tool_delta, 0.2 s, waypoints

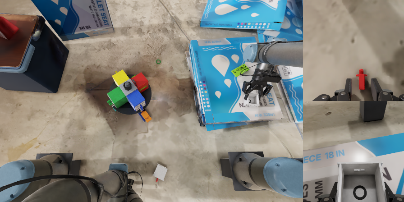R 576 803 292, -9 71 -70, -99 3 15, 60. L -154 928 -166, -45 86 22, 43 -1 90, 32. Camera 945, 1 94 33, 100 -1 0

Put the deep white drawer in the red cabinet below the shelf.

R500500500500500500460 L500500500500500500468
